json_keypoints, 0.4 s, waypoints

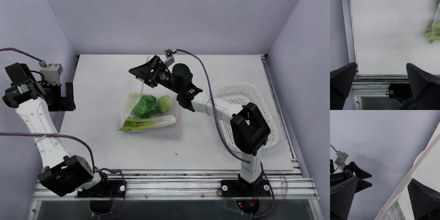R 385 150 311, 53 85 6, 39 -17 -90, 83. L 252 424 284, 57 0 -82, 0 -100 1, 84. Camera -165 38 972, 50 0 -87, 0 -100 0
{"right": {"points": [321.7, 48.0, 303.3, 365.0, 158.6, 357.6, 405.0, 140.8, 264.5]}, "left": {"points": [183.9, 424.8, 382.5, 252.0, 372.4, 283.9, 251.9, 476.2, 283.4]}}

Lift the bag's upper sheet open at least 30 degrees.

{"right": {"points": [323.7, 53.2, 304.6, 367.0, 162.0, 362.8, 408.7, 146.0, 269.4]}, "left": {"points": [183.8, 424.7, 382.4, 252.0, 372.4, 283.9, 251.9, 476.2, 283.4]}}
